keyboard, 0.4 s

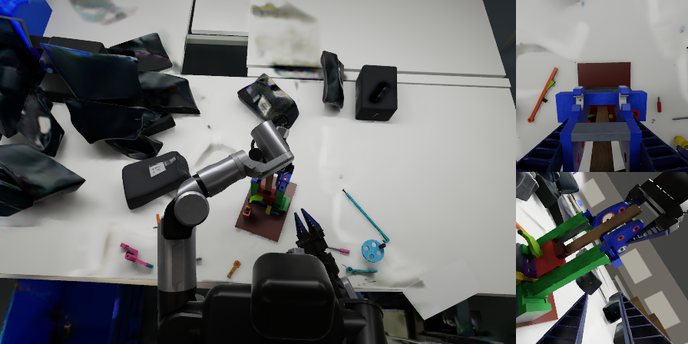R 164 1098 291, -45 -10 89, 47 -87 14, 38. L 71 1017 430, 9 97 25, 94 0 -34, 70. Camera 1298, 2 93 38, 100 -2 0

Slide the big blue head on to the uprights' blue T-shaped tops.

L> a5 s14 x41
